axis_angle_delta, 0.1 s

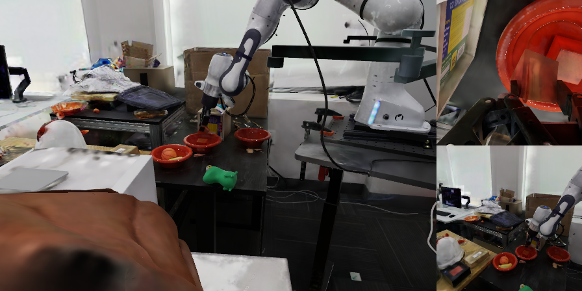R 699 13 99, 28 4 -96, -53 84 -12, 45. Camera 5 1104 558, 45 -80 -39, -87 -49 0

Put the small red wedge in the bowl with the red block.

position: -0.2 0.2 0.2; rotation: 0.02 0.46 -0.89 0.3; gripper: 0.4
